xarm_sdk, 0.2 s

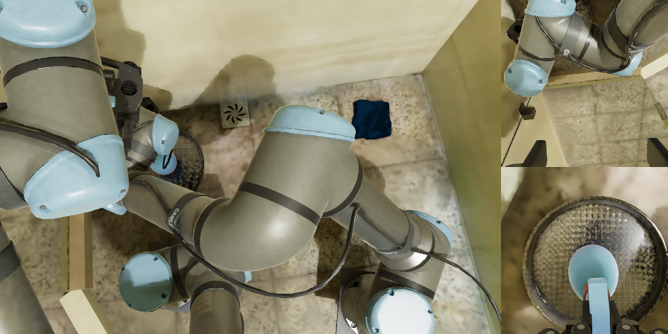R 333 390 190, 0 1 -100, -70 -71 0, 16. L 221 325 670, -8 42 -90, -99 -16 1, 87. Camera 78 -6 1171, 23 10 -97, 13 -99 -7
right.set_servo_cartesian([332.5, 390.0, 189.8, -179.9, 0.3, -44.5])
right.set_gripper_position(158)
left.set_servo_cartesian([221.1, 324.5, 669.9, 179.6, 25.3, -80.7])
left.set_gripper_position(846)

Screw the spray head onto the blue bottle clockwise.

right.set_servo_cartesian([332.6, 389.7, 185.9, -180.0, 0.2, -44.5])
right.set_gripper_position(3)
left.set_servo_cartesian([221.1, 324.6, 669.9, 179.6, 25.3, -80.8])
left.set_gripper_position(850)
